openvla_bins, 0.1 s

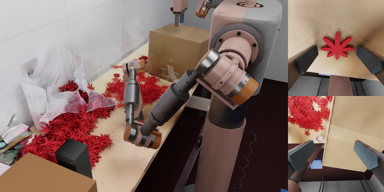R 200 -419 1440, -1 84 54, 43 -48 76, 78. L -21 129 1223, 20 85 48, 17 -51 84, 78. Camera 775, 0 -85 -53

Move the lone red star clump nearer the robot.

128 128 128 128 128 128 255 128 128 128 128 129 129 239
